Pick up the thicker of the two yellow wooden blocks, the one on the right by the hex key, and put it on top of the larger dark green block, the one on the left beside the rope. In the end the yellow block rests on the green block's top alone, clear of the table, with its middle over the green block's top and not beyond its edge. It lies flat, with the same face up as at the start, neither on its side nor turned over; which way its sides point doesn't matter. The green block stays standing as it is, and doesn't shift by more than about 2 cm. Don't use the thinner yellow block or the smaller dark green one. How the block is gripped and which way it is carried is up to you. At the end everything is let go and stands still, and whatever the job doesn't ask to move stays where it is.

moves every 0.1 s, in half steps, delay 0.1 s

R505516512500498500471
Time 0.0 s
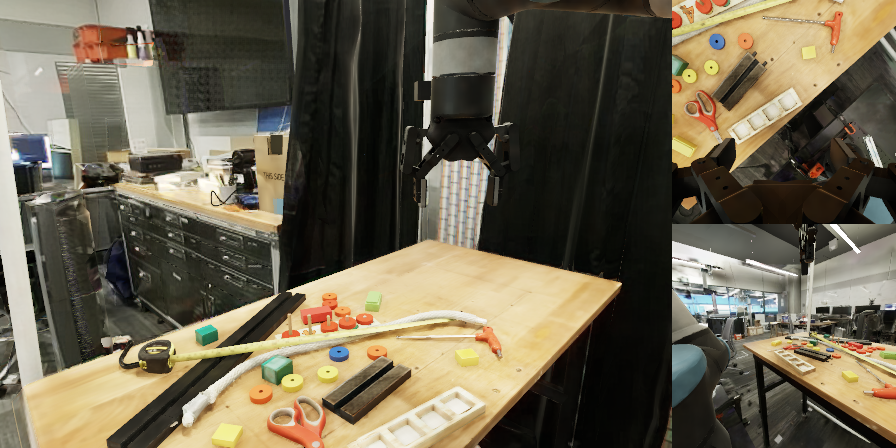C514 R541531383500600502600500500085

R513530523500498500471
R527568548498494500472
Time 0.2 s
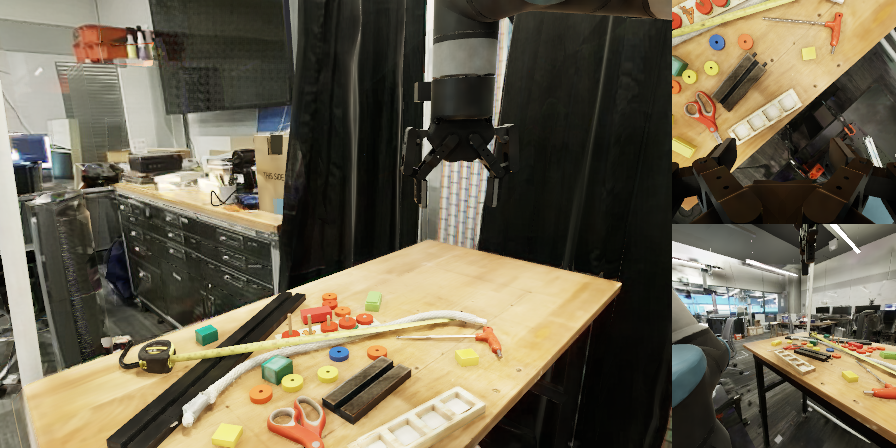C514 R542532384500600502600500500076

R536596564498492500487
R542618577498488500500
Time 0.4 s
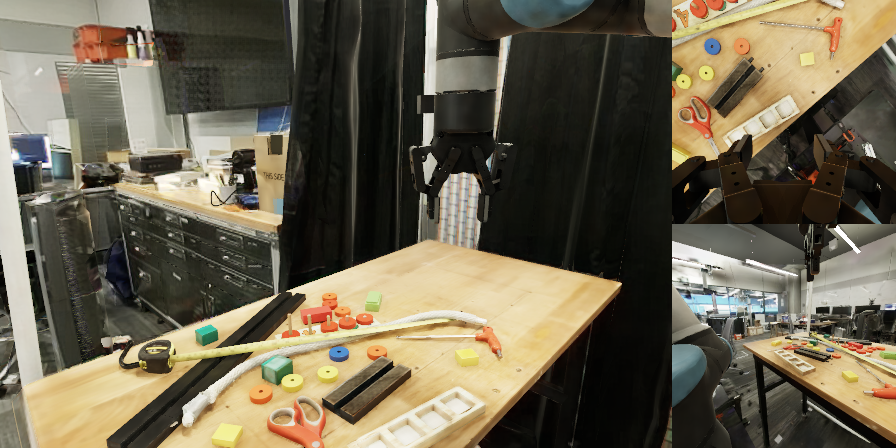C514 R544538389500600502600500502055

R540620574498490500500
R538624568496490500500
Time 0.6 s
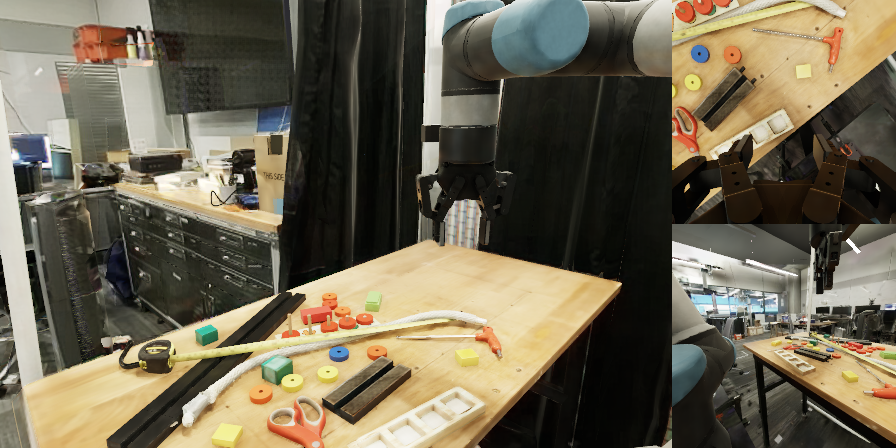C514 R548548396500600502600500505055

R536628562496490500500
R531632554498488500500
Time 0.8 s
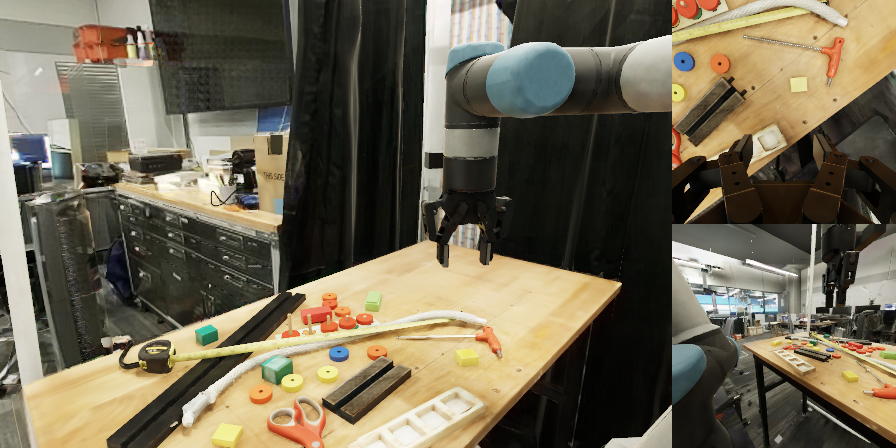C514 R551559402500600501600500508055

R529636548498488500500
R522632535498490500500
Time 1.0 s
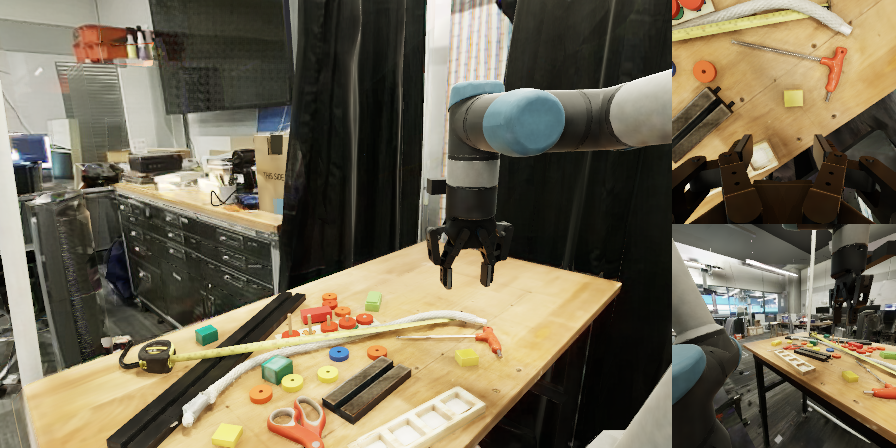C514 R554571407500600501599500512055

R517626525496494500500
R507592510
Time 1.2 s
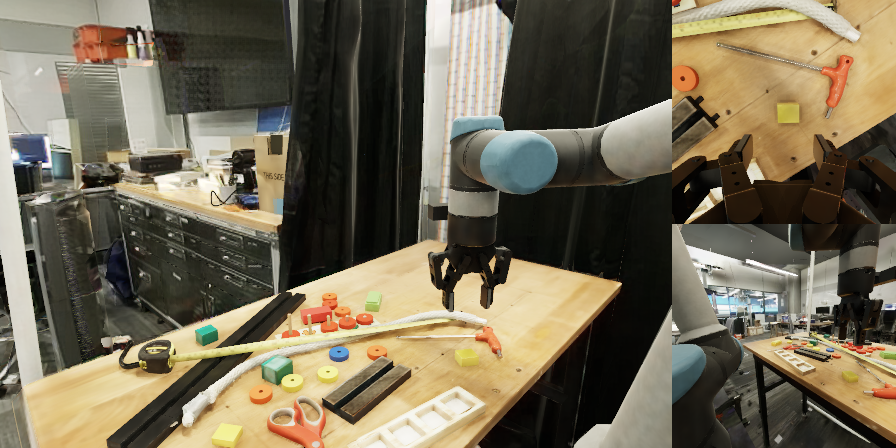C514 R556583411500600501599500514055

R504566502
R502530498
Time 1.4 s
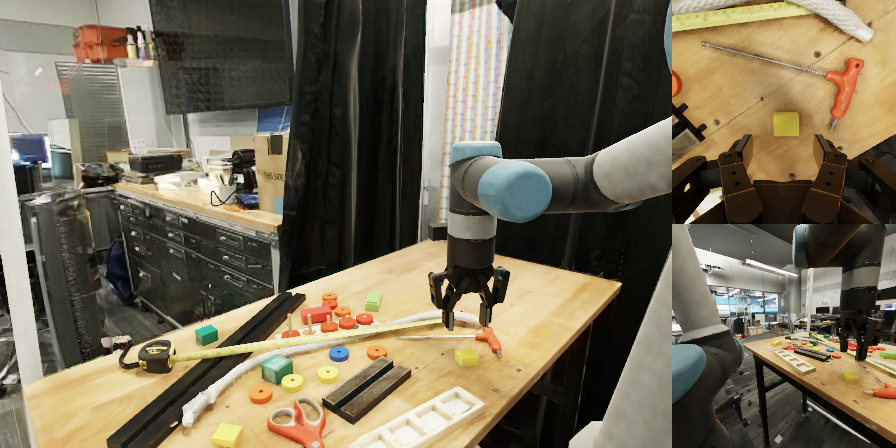C514 R556590412500600500599500515055

R502516496
R502504496
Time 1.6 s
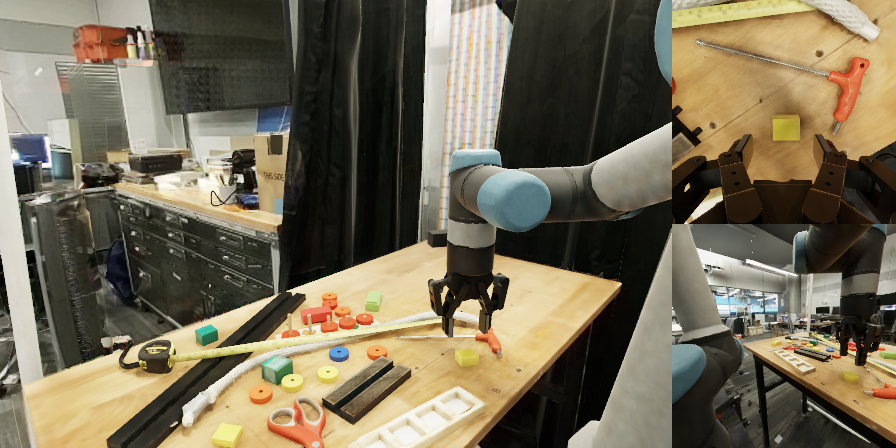C514 R557593412500600500599500515055

R502504496
R502504496
R502504496
R500504498
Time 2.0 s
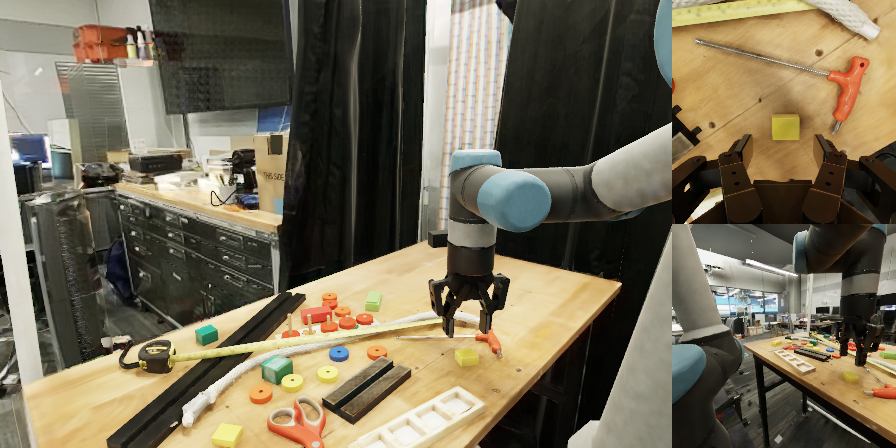C514 R557593412500600500599500515055

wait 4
R502518500
R502536500
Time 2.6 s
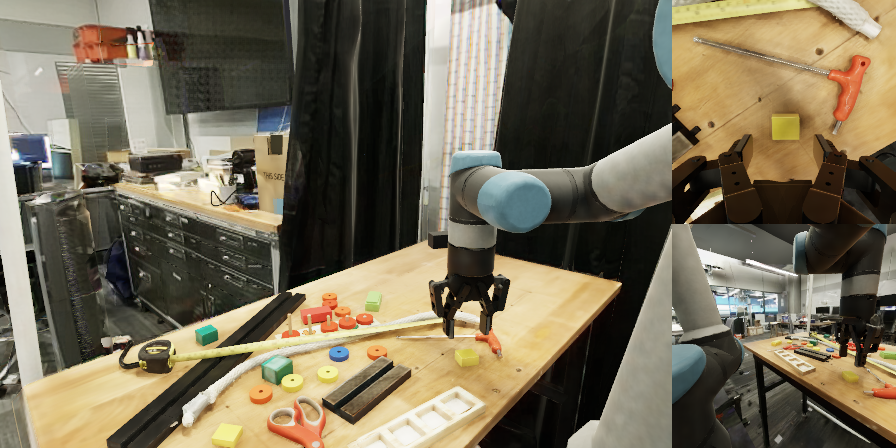C514 R557594412500600500599500515055

R502552500
R502556500500498500500
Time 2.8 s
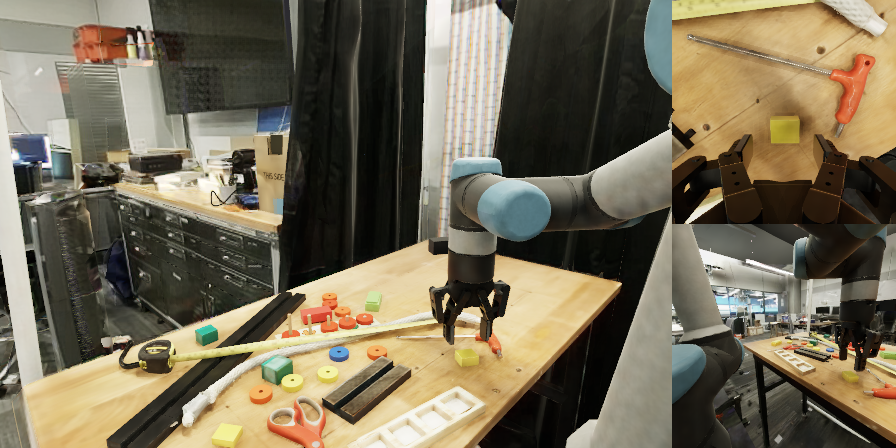C514 R557597412500600500599500515055

R502544500
R500530500
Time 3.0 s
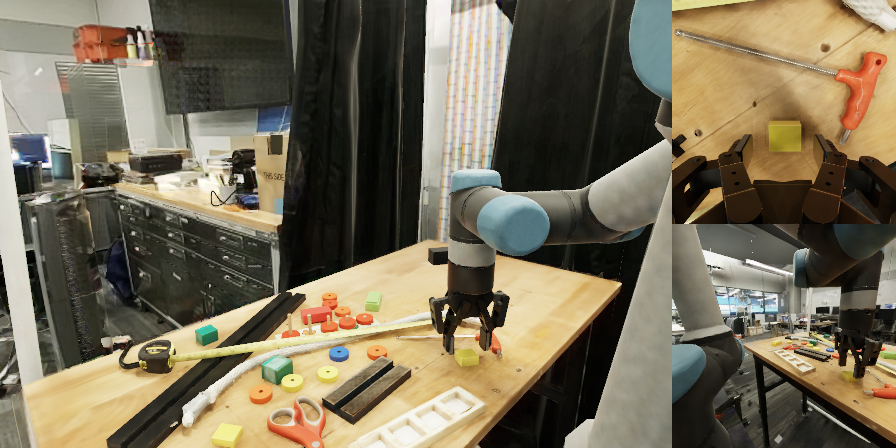C514 R557602412500600500599500516055

R500512502
R500506502
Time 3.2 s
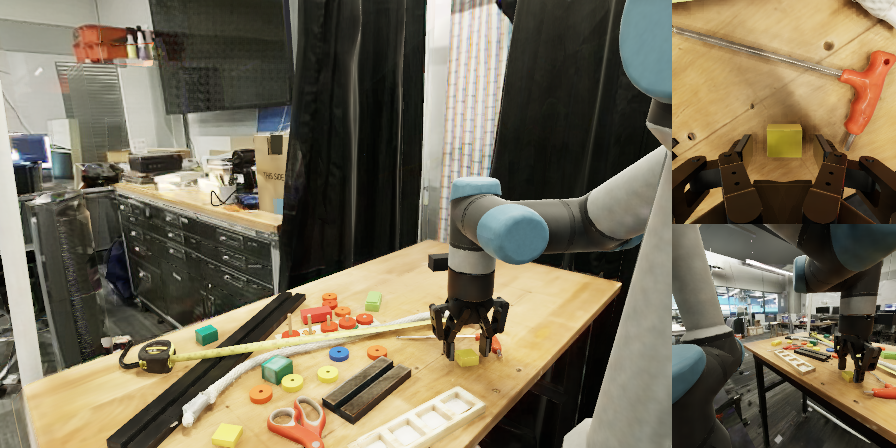C514 R557604412500600500599500516055

hold
hold
